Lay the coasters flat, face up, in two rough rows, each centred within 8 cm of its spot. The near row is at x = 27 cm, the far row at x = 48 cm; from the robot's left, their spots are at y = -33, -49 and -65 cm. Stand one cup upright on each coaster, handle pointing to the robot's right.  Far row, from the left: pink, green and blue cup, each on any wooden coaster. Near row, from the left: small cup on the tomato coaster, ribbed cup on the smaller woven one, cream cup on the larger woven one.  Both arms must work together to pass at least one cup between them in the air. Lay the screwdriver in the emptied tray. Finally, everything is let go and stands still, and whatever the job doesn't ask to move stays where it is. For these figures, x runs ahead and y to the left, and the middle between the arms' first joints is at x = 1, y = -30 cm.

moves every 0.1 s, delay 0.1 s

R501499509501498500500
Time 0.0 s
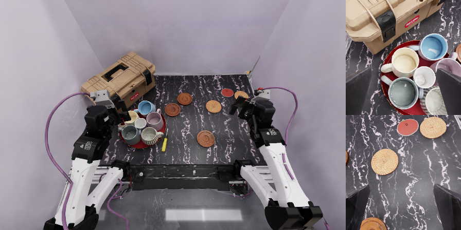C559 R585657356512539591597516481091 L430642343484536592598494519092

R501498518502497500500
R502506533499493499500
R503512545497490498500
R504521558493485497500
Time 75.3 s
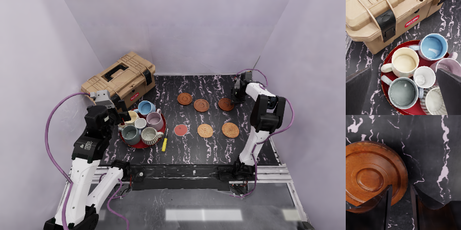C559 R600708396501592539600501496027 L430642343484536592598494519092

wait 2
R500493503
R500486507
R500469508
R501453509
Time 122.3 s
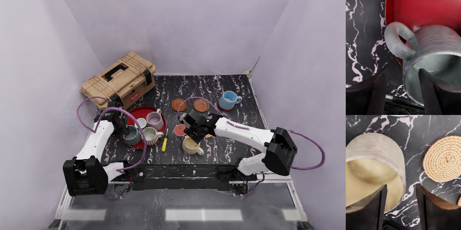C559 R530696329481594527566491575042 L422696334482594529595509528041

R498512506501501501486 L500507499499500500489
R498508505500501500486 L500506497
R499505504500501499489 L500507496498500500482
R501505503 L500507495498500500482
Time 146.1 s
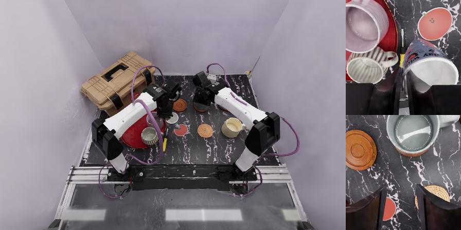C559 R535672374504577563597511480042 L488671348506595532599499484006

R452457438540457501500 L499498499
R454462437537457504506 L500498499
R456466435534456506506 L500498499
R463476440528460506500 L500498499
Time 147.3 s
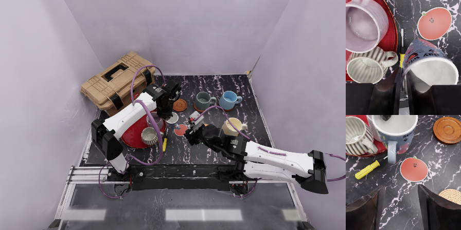C559 R514668328436541565571499570048 L488671348506595532599499484006

R494488499503498504500
R495489499503498504500
R496491500502499503500
R498494500
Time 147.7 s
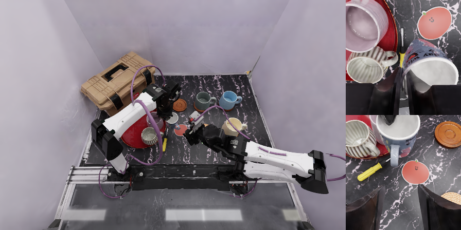C559 R513666328434538565570500571048 L488671348506595531599499484006

R499498500
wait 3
R497502501500501500500
R494504502500503500500
R486509505500506501500
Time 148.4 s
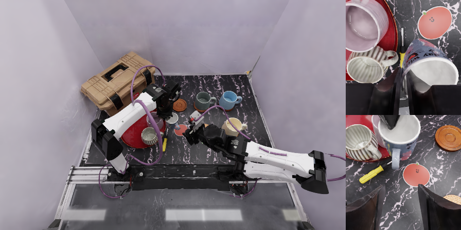C559 R512665328433536565569500572048 L488671348506595531599499484006

R481514509500510501500
R480517516500512501500
R481515521500512503500
R484510524501510504500
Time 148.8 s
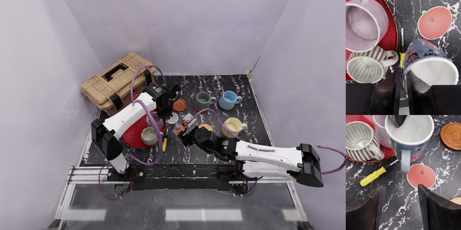C559 R506673329437539567572498569048 L488671348506595531599499484006

R485507524501508505500
R489503522501506505500
R492501520501506505500
R495497515501505504500
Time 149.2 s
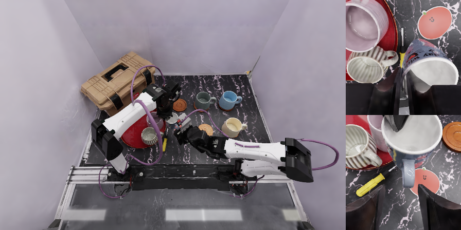C559 R502676333438538569574498567048 L488671348506595531599499484006

R497496510501503504500
R499496508500503503460
R500496507500503502460
R501499507499503501464
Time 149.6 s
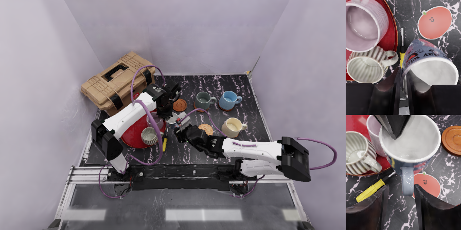C559 R501676335439536570575500566025 L487671348506595531599500483006

R499498504500502501488 L503499502
R499498504500501501489 L503499502
R499498503500501500489 L503500502
R499498503 L503500502
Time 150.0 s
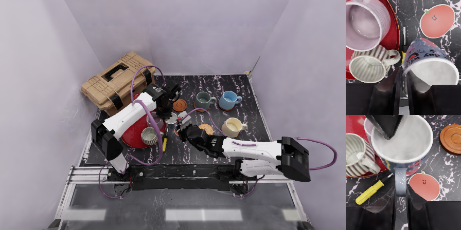C559 R501676335439536571576501565012 L487671348505595531598501483006

R499498502 L503500502
R499498501 L503500501
L503500501
L503500501
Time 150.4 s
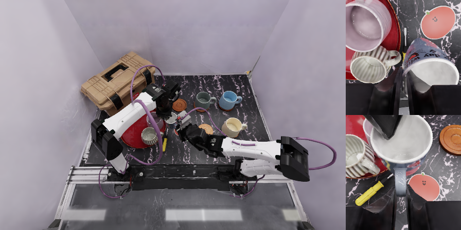C559 R501676336440536571577501564012 L486671348505595532599501483006

L503500500
L503500500
L503500500
L503500500
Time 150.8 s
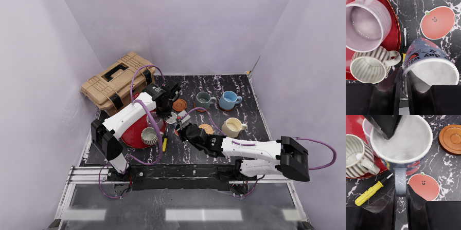C559 R501676336440536571577501564012 L486671348505595532599501483006

L503500500
L503500500
L502500500
L502500500
L502500500500499499523
L502500500500499499523
L502500500500500500520
L494502498500503504500
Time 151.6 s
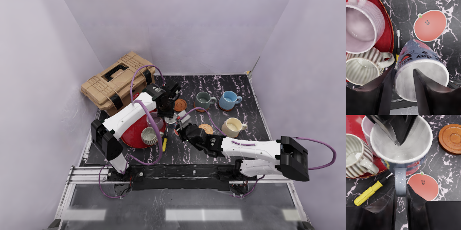C559 R501676336441537572577500564012 L489671349509594532599495487027

R500498500 L491502498500503506500
R500498500 L491502497499503505500
R500498500 L492502497499503505500
R499498499 L492494497499503505500
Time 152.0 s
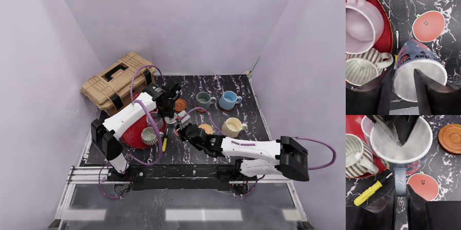C559 R501676336441537572577500564012 L489670349509594532599495486028

R499498499 L492487498499502505500
L493474499500501504500
L493469500499500504500
L491477502499500504500
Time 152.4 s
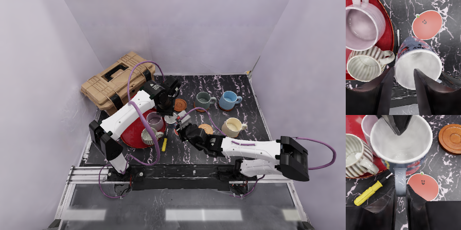C559 R501676336440537571577500564012 L489660349511593536599494484028

L489489504499499504500
R502498503501496502490 L484514507501499504500
R503497506502492503490 L483528512503498503500
R509502509502484502490 L479543522510498500500
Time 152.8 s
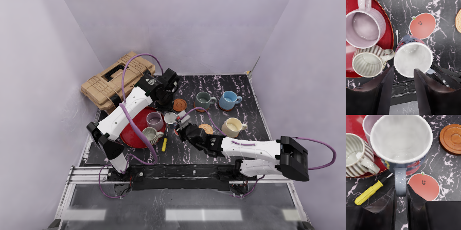C559 R501675336438536570575501566012 L488658349511592537598495482028

R516510510501478501490 L476548532516497496500
R520519507500470498490 L477549539521497493507
R519521505500466498490 L475548543523497493507
R519516505501463500490 L469543542520495499508
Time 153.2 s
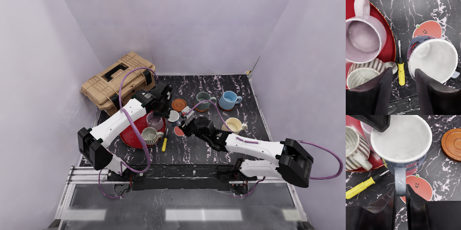C559 R506679342428538558564502577012 L486670352521586546597486481034

R518514503502460501490 L464540537515493504500
R518517502502457501490 L464530529510492509500
R519521500501455501490 L460525523506491513500
R517523497500457500490 L456521518503490515500
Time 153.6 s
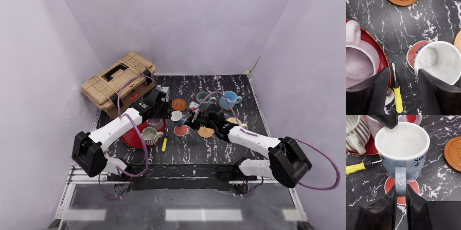C559 R513682349413536535538502593012 L489676358534576556594476475041

R518527491498461500490 L454522514501489516500
R508529481496468501490 L471520504499493511500
R500529475495475502490 L485518498498497507500
R498527473494483503490 L491514498498498504500
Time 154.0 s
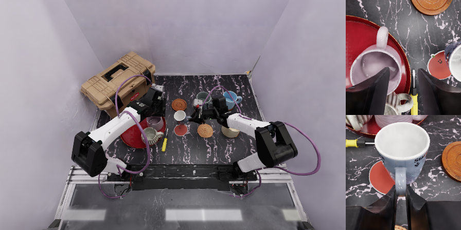C559 R519689355408538512512498599012 L478679363519576562598488484040

R498525477494488503490 L496508499
R499519480493492502490 L500503500
R499515480493493502490 L502502500
R500513480492494502490 L502501501
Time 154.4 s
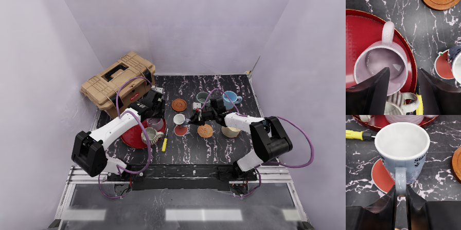C559 R519693354407537505504496600012 L476681362516578561598491485040

R500512480492494502490 L502501501
R501512480491495502490 L502501501
R501512479491495502490 L502501501
R501511481492495501490 L502501501
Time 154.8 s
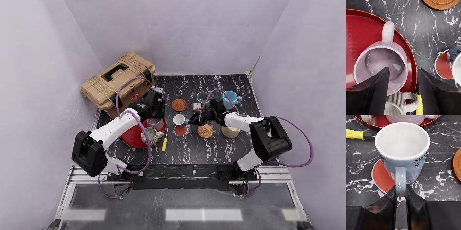C559 R518693353407537503502497600012 L476681362516578561598491485040

R500507486494496501490 L502501501
R500503492496498501490 L502501501
R500502495497499500490 L502501501
R501502496
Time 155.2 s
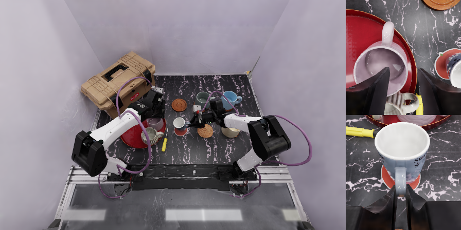C559 R518695349406535498499501600012 L477681362516578561598491485040

R501502498
hold
hold
hold
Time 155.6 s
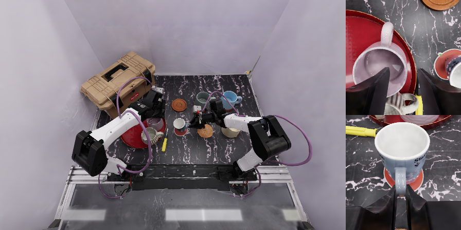C559 R519696348407535497498503600012 L477682362517578561598491484040

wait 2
R497500501 L501504499
R494501501 L502508498500500501500
R493503501 L502519498
R493505502 L503526499
